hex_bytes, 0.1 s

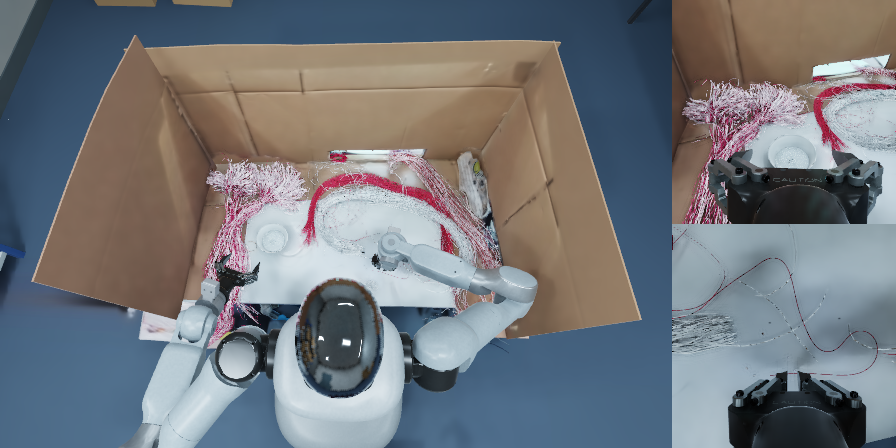R 169 1364 341, 0 100 1, 96 0 -29, 14. L -307 1164 330, 25 56 79, 95 1 -30, 101. Camera 1393, 0 93 36, 100 0 0

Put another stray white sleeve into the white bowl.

7F97F9806800800800DC2800800800800800800000
